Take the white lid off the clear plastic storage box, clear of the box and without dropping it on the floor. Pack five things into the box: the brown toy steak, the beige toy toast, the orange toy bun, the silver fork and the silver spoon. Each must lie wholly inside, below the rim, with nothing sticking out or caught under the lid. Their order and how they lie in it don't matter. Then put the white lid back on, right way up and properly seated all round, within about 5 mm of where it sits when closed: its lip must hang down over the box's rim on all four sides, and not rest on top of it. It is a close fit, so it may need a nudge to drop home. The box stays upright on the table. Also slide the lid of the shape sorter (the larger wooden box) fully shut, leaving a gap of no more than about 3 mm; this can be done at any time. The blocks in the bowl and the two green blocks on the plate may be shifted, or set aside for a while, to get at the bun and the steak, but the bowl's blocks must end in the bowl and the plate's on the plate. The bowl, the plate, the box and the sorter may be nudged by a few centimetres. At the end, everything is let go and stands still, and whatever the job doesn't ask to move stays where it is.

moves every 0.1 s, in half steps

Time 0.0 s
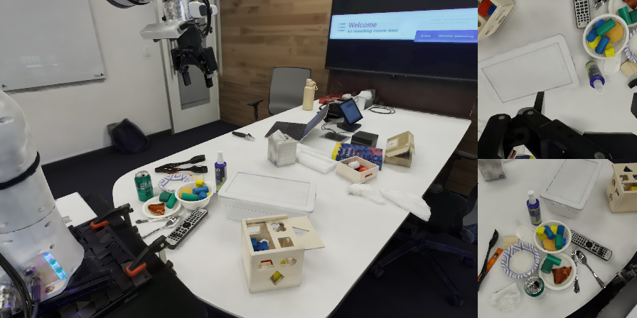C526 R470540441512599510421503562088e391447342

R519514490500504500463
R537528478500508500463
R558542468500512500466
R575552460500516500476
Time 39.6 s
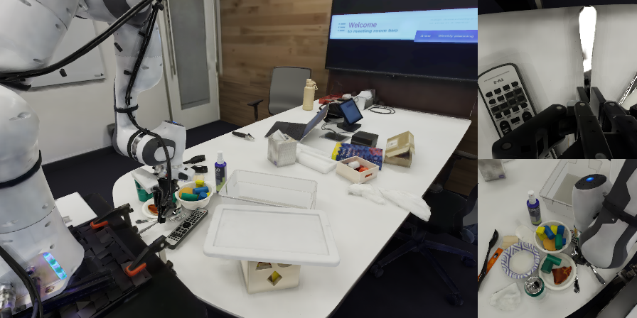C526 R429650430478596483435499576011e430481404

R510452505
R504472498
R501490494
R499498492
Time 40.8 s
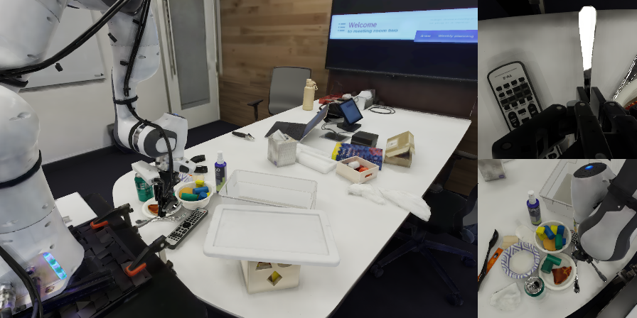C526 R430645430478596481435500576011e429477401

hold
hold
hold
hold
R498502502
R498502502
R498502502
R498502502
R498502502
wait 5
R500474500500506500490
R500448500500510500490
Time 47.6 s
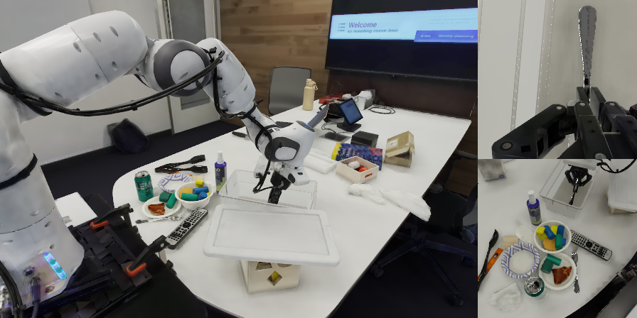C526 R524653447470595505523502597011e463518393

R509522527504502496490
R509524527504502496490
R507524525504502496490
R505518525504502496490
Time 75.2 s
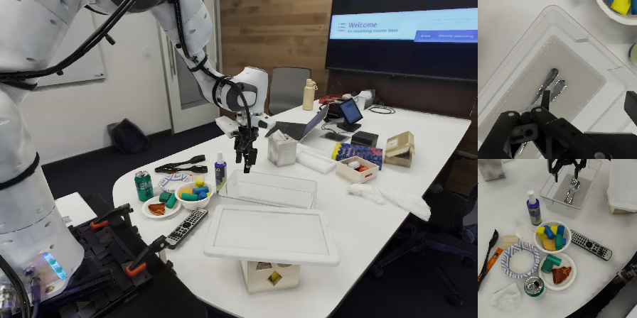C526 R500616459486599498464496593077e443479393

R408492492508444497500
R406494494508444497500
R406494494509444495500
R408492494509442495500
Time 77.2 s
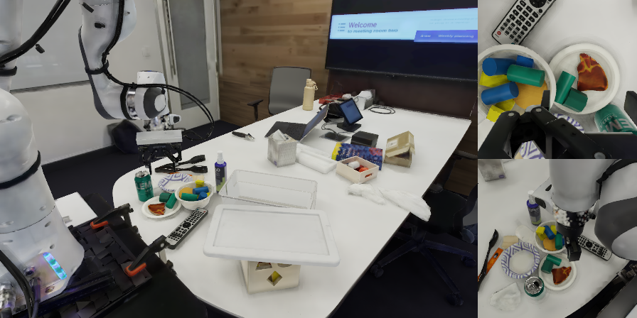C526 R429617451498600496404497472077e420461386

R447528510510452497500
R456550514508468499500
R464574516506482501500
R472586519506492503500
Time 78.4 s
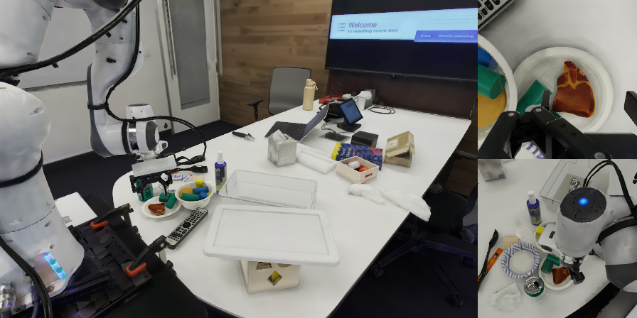C526 R420641449499600497411498455077e419476405

R503538532
R503536530
R503534530
R501534528
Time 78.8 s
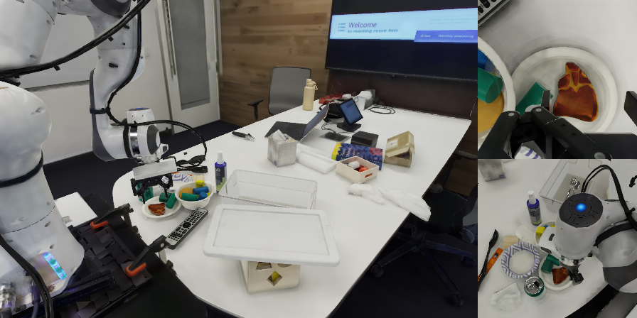C526 R420645449500600497411498455077e418479408

R501532528
R501528528
R501522528
R503518528
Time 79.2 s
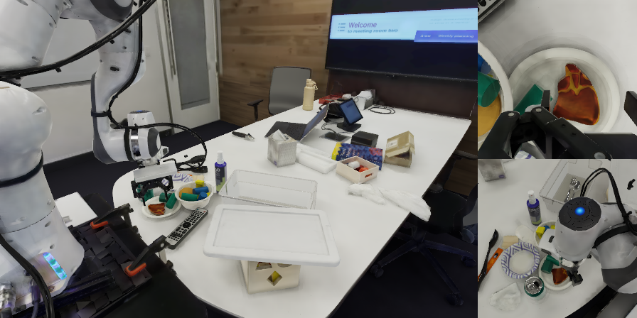C526 R420647449499600497411498455077e418481409

R503514528
R503512528
R502512522
R501510514
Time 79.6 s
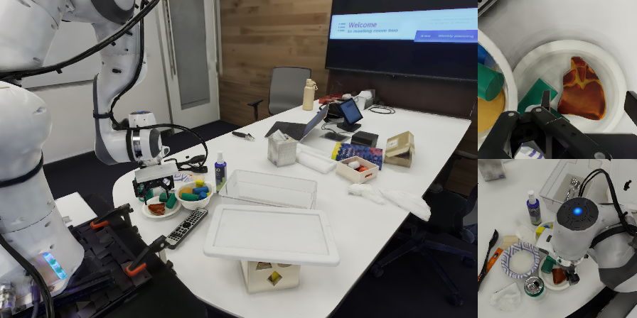C526 R421648452499600500410499456077e419482410

R499508506
hold
hold
R500496500
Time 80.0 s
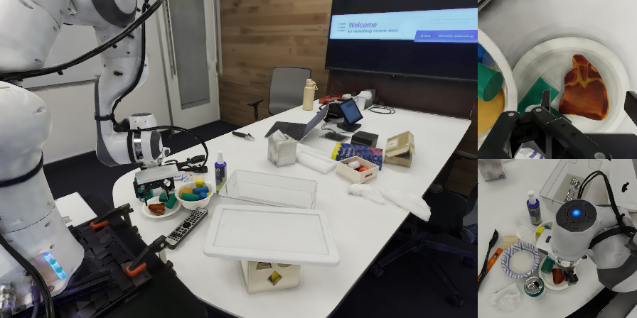C526 R421649453499600500410499456077e419483411

R500494500
R500494498
R500496498
R500496498
R500496498
R500496498
R500496498
R500496498
R500496498
R500496498
R500496498
R500496496
R500498496
R498498496
R498498496
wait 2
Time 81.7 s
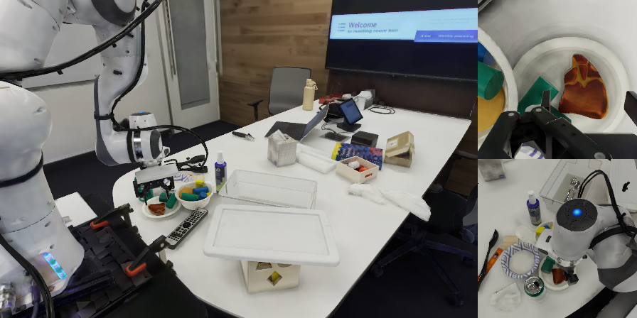C526 R421649453499600500410499456077e419483411

hold
hold
hold
R492506495485496492485
R485512490471492487485
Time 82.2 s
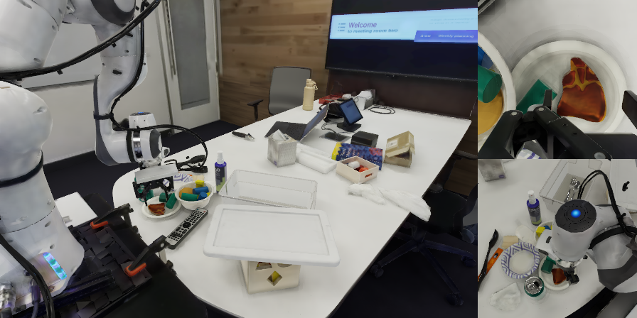C526 R420649452500600499410499456073e418483411

R479516494464490482488
R474518503462492480500
R479526508475496485500
R487534511487500493500
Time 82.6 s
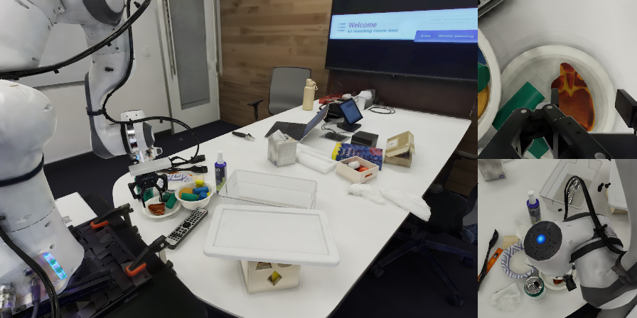C526 R417649450511598481413500450061e411483413

R495540508492502499500
R510540505494504501500
R515536510
R513530511
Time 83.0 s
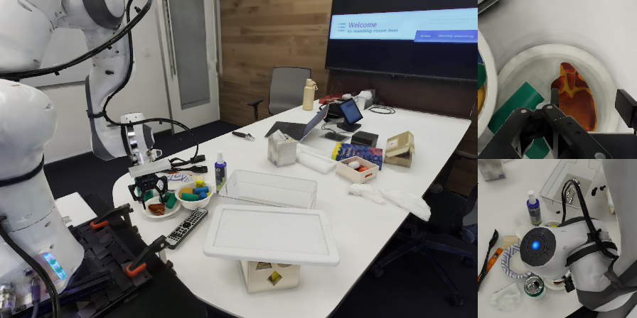C526 R418651450512597479413500450061e410485414

R513526513
R512526515
R511524513
R509524511
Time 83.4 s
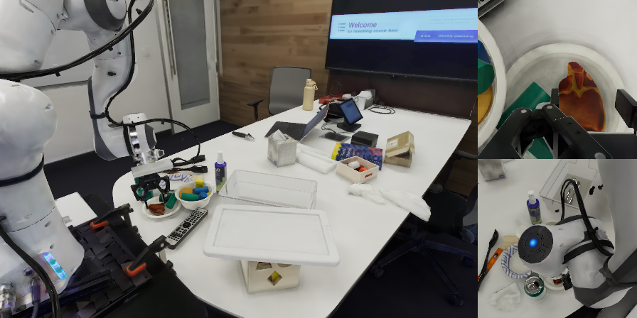C526 R419652451513597479413501451061e410486415

R503522506
R501522506
R500522504
R500522504
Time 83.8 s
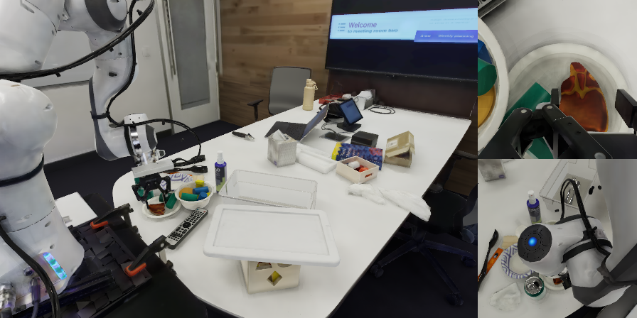C526 R420653452512597479413501451061e411486415

R500520504
R498514504
R500512504
R500510502
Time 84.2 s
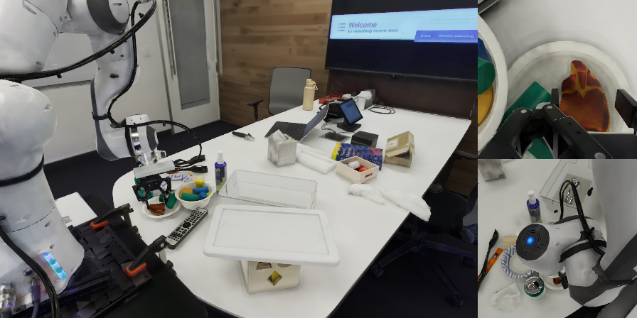C526 R420653452511597478413499451061e411488416

R500510500
R500510500
R502508500
R502508500
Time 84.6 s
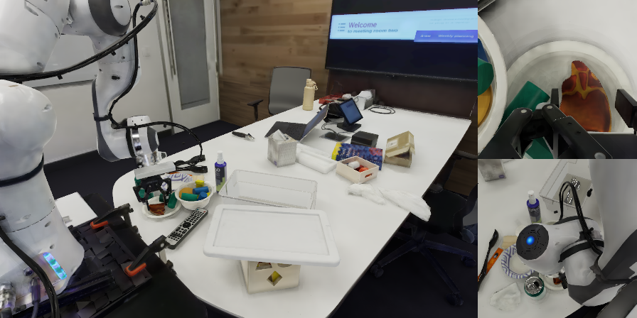C526 R420655452511597477413498451061e412489416

hold
R496494504
R496490504
R496490502
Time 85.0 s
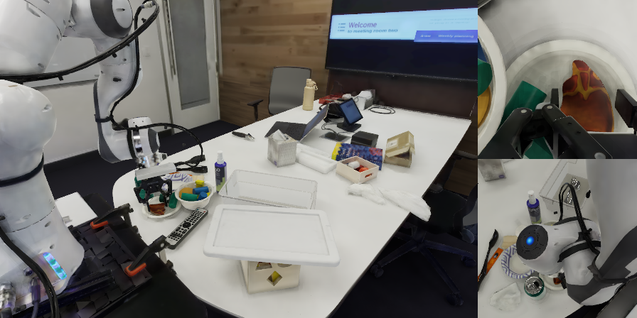C526 R420656452510597477413498451061e412490417

R498490500
R498490500
R498490498
R498492498
R498494496
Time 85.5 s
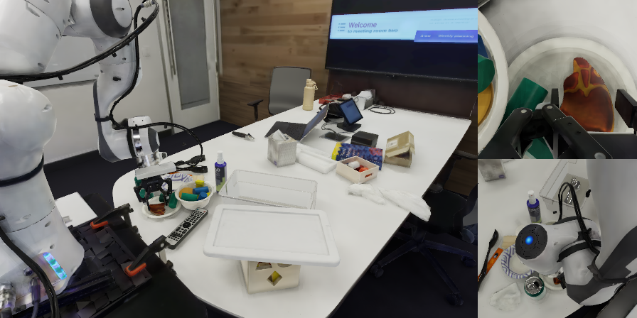C526 R420655453510597478413498451061e412489416

R499496494
R499496494
R498498496
hold
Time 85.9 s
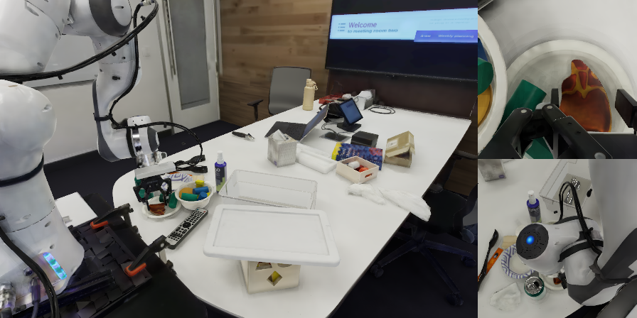C526 R420655452510597478413498451061e412489416

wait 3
R502504502
R502508502
R504512502
R506516503
R508518505
R508522505
R508522505
R508522505
R507522507
R507520509
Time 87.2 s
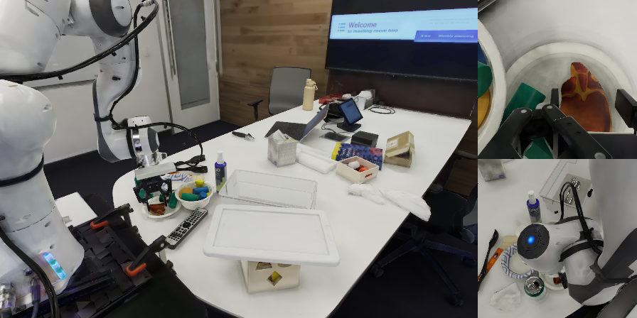C526 R420655452510597477413498452061e412489416

R505518509502500500460
R503514508502500500460
R501508506502498500460
R502506502500498500460
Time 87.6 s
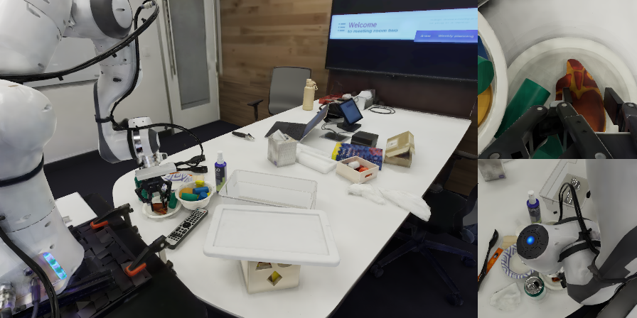C526 R420656453510597479413499451034e412490417

R504510498500500500462
R505512494498500500471
R507512491498500500481
R509514491498502500491
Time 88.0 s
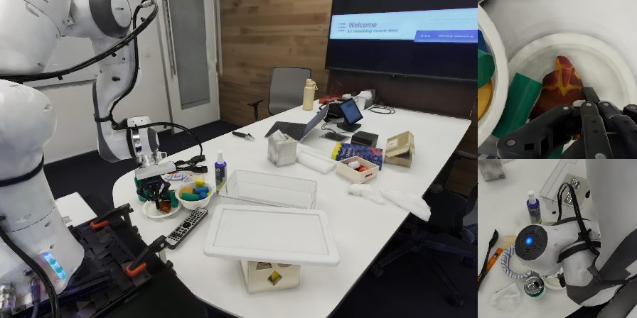C526 R420655454511597479413499451001e412489417

R509514491
R507514491
R507514491
R507514491
R507512491
R505512490
R505514490
R503504488
R502496484
R502478484
R500460484
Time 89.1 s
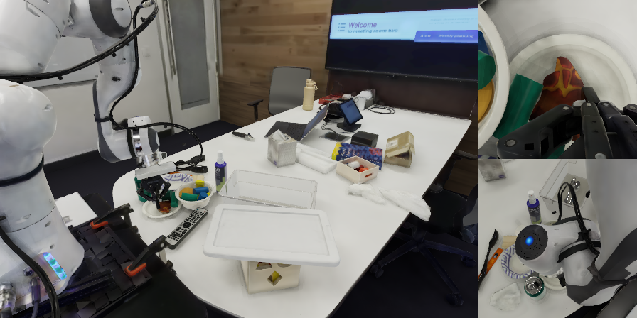C526 R420655454511597479413499451000e412490417

R500436484
R500414484
R500422482
R498438478
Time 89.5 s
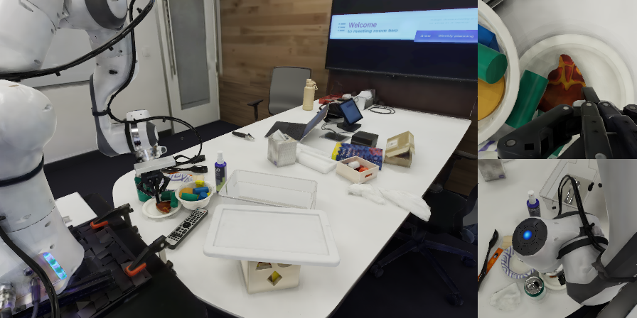C526 R420649455511597480412501452000e411485414

R499456474
R497470474494498501500
R497476474494498501500
R498480482
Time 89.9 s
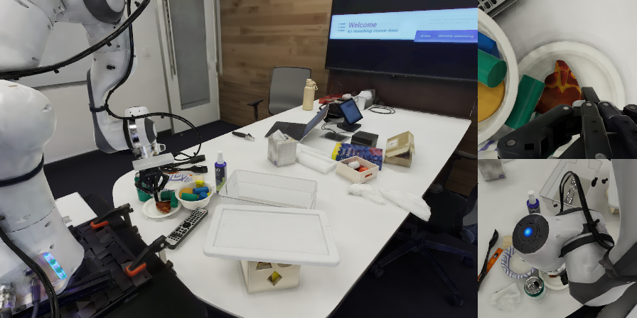C526 R420646453511597479413499451000e411482412

R499484490
R500490496
R500496500
hold
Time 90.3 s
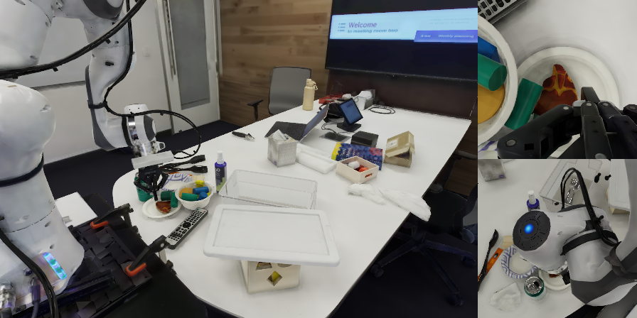C526 R420644452511597478413499451000e412480410

hold
R500504502
R502504502
R502504502
R502504502
R502504502
R502504502
R502504502
R502504502
R502504502
R502504502
R502504502
R502504502
R502504502
R502502504
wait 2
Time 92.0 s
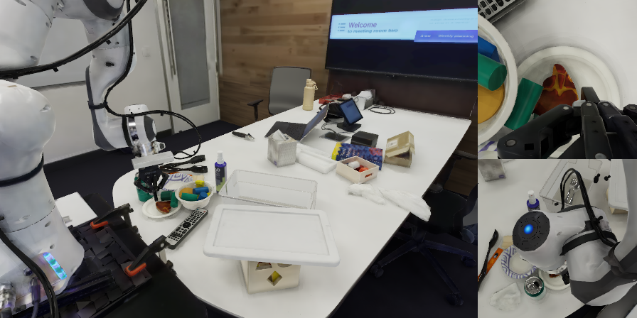C526 R420645452511597478413499451000e412480411

hold
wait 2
R512516501513500507500
R526532505525500515500
R536548504534500520500
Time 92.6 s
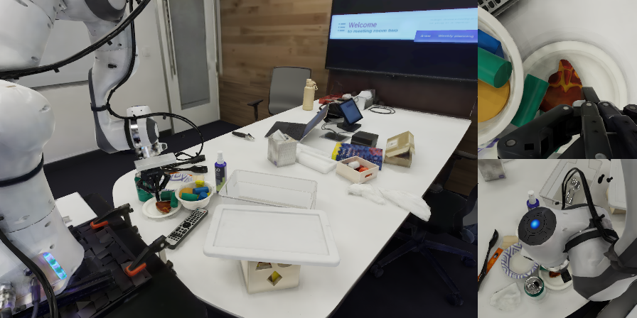C526 R422647454508598484413499451000e414482411

R542556498538500524500
R529550495528498517500
R511542495519498512500
R494528501511498507500
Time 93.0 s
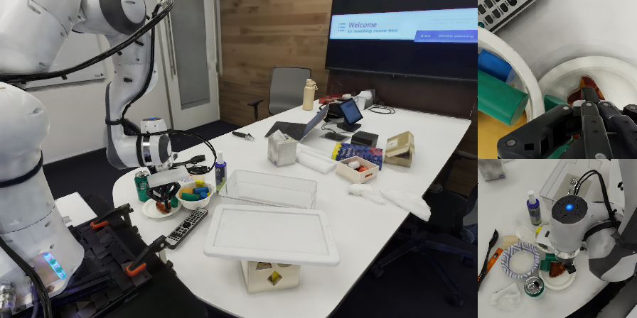C526 R429654452500600496412498452000e423488412

R485516508508496503500
R487508511506496501500
R491508511506496501500
R491508509506496501500
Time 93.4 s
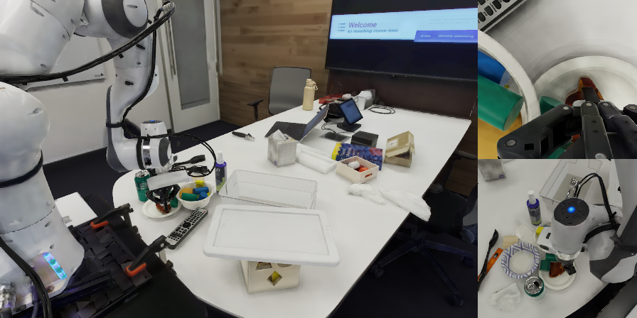C526 R428656452499600497412498452000e424490413

R491508507506496501500
R491506507
R491506507
R486506503504512500500
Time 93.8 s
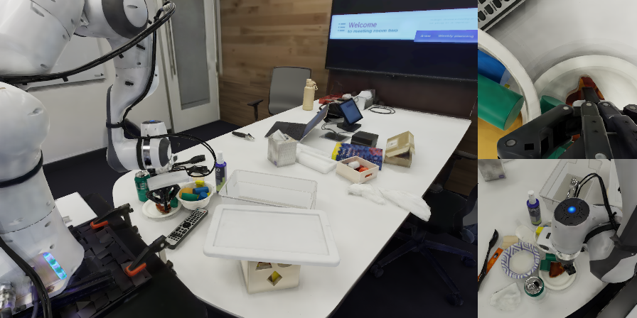C526 R428656453499600498412498452000e424490413

R482506500504528500500
R476506496502542500500
R473506491502550500500
R467506489502554500500
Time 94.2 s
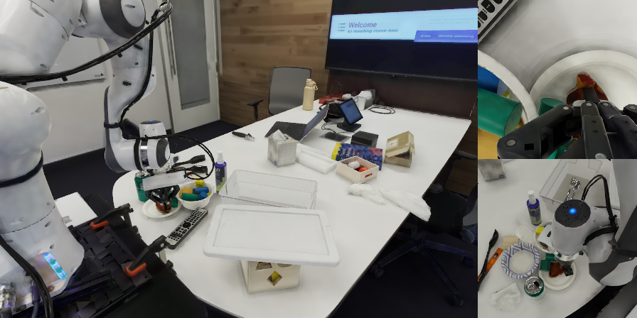C526 R427656453500600499405499469000e421490414

R463506486502556502500
R461506484500556502500
R460506482500556502500
R460506480498556502500
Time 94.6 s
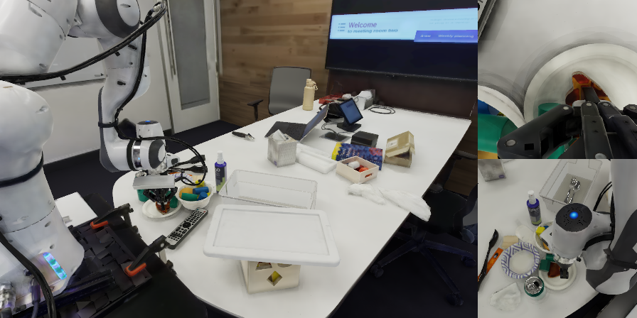C526 R424656454500600501400500496000e418490415

R458506480498556502500
R464506480498540502500
R470506481498526502500
R476488483498514502540
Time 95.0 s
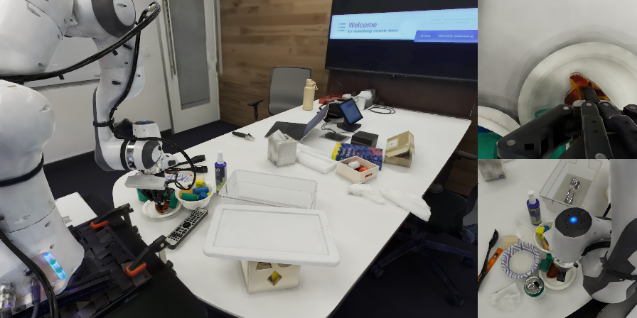C526 R422656454500600501401500513000e415489416

R479472486498510502540
R480460500498506502540
R482450514498506502540
R485452512498506502540
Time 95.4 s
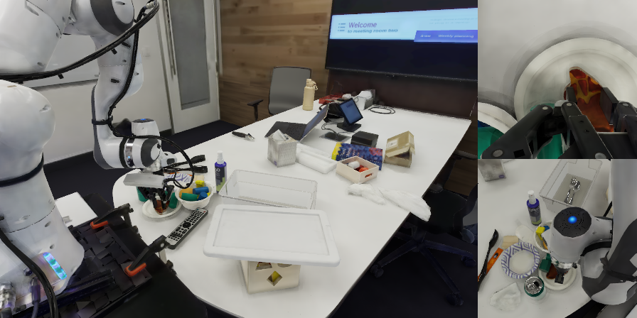C526 R421654455499600501401499514036e414488415

R489460505498506502535
R492470497498506502526
R493478491496506502517
R491482487496506502508
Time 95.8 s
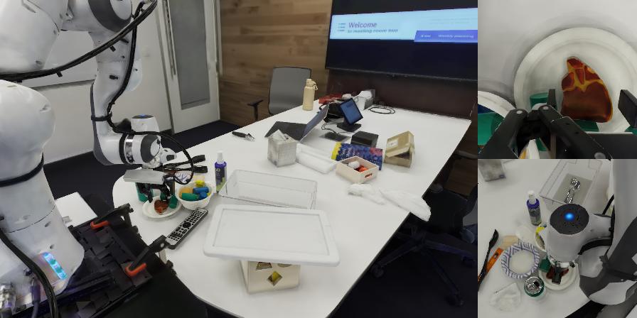C526 R421652457499600502401499514067e414486414

R491482487496506502500
R493482489
R495484491
R497490494
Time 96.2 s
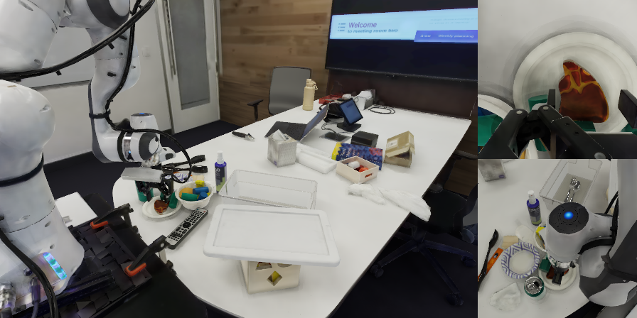C526 R420650456499600500401499517067e414484413

R498496496
hold
hold
R502504502
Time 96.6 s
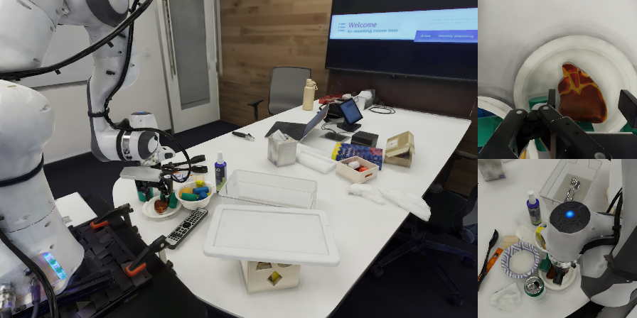C526 R419649455499600500401499517067e414483413

R502504502
R502504502
R500504502
R500504502
R500504502
R500504502
R502504502
R502504502
R502504502
R502504502
R502504502
R502504504
R502502504
R502502504
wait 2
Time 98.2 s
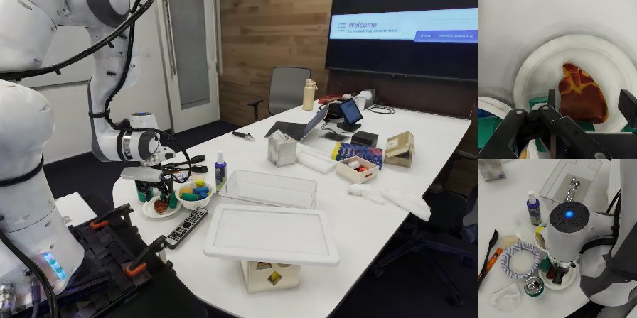C526 R419650455499600500402499517067e414484413

hold
hold
R503502492504484498489
R506504485510468499489
R508506477514454499492
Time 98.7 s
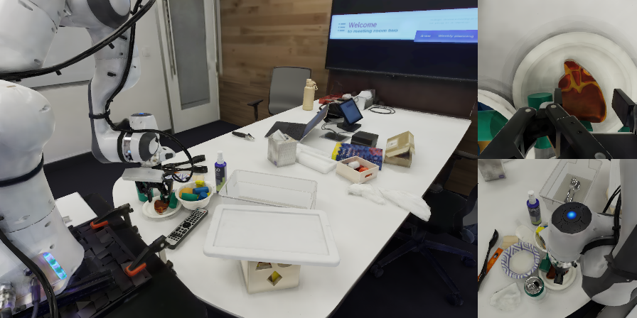C526 R420650455499600502400499508056e414485413

R511506467514450499500
R511510469512460499500
R508514477508470501500
R501520486506482501500
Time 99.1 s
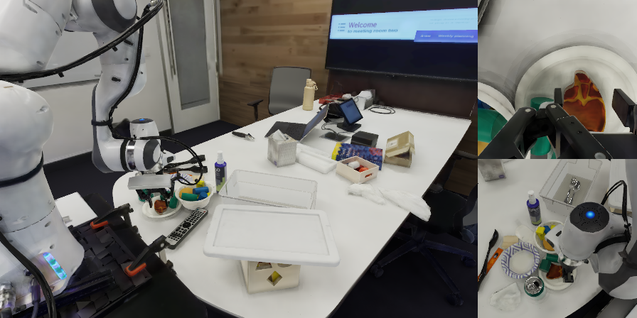C526 R422653452498600507401499489056e418487414

R499524494504490500500
R498524502502494498500
R499524510
R498520516
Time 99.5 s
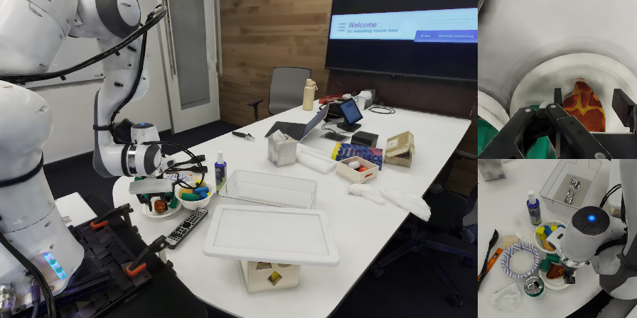C526 R421656451497600507401498487056e418490415

R498518520
R496512516
R496512516
R497512514
